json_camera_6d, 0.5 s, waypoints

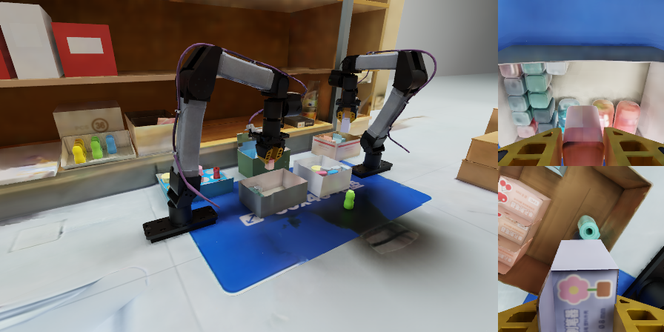R 441 -208 1163, 8 88 47, 88 16 -45, 30. L 67 -20 843, -4 93 36, 83 -17 53, 22. Camera 449, 0 -92 -39
{"right": {"position": [0.441, -0.208, 1.163], "rotation": [0.473, -0.445, 0.761, 0.877, 0.160, -0.452], "gripper": 0.030}, "left": {"position": [0.067, -0.020, 0.843], "rotation": [-0.552, -0.321, 0.769, 0.833, -0.174, 0.525], "gripper": 0.022}}

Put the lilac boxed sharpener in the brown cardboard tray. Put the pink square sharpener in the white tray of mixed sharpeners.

{"right": {"position": [0.470, -0.197, 1.231], "rotation": [0.521, -0.459, 0.720, 0.850, 0.205, -0.485], "gripper": 0.028}, "left": {"position": [0.098, 0.048, 0.873], "rotation": [-0.561, -0.316, 0.765, 0.828, -0.215, 0.518], "gripper": 0.020}}
